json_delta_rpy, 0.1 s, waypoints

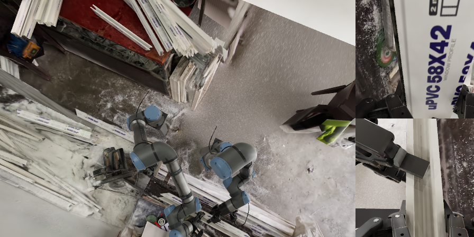R 494 340 177, -36 50 -79, 91 -1 -42, 43. L 486 388 169, 82 -43 -38, 42 1 91, 60. Camera 194 2 1518, -18 -9 -98, -45 89 0

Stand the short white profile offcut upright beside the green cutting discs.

{"right": {"position": {"x": 0.1, "y": -0.5, "z": 0.8}, "rotation": {"roll": 0.1, "pitch": 0.1, "yaw": 0.0}, "grip": 0.04}, "left": {"position": {"x": 0.0, "y": -0.1, "z": 0.1}, "rotation": {"roll": 0.0, "pitch": -0.3, "yaw": -0.1}, "grip": 0.85}}
